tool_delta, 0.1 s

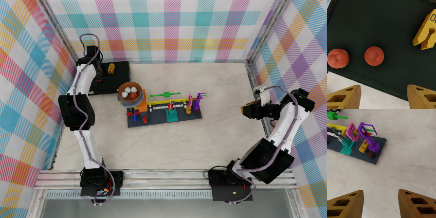R 353 719 421, -54 64 54, 82 25 52, 36. L -365 814 679, -21 87 45, 89 -2 45, 47. Camera 960, -1 87 50, 100 1 0

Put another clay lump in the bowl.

R500500500500500500500 L503488523504501498501
